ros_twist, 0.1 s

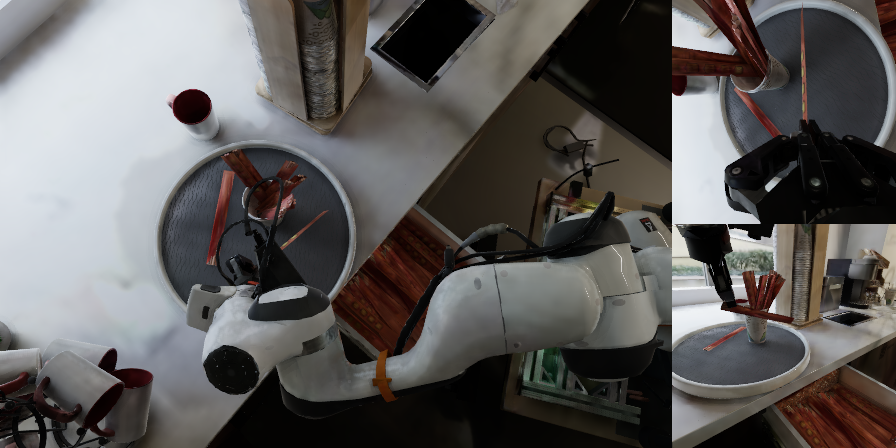R 700 166 195, 19 -46 -87, -69 57 -45, 3. Camera 524 262 1131, 6 -23 -97, -97 -26 0

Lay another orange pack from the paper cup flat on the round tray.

twist: {linear: {x: -0.010, y: 0.002, z: -0.113}, angular: {x: -0.32, y: 0.16, z: 0.14}}
gripper: {position: 0.000}
